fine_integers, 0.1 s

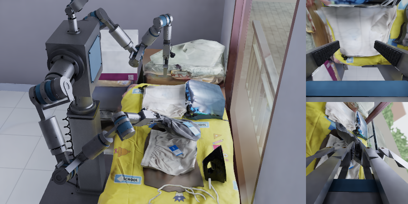R 430 -114 223, 44 72 -54, 77 1 64, 11. L 410 403 186, -2 -1 -100, 2 -100 1, 93. Camera 548 -1557 1318, -9 82 -56, 99 11 0
42979,-11447,22299,-15838,-21712,-14649,1134,40990,40297,18644,31289,330,-277,9268

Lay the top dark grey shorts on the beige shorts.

41458,-14841,19190,-15756,-21447,-14876,0,40980,40312,18634,31276,315,-253,9268
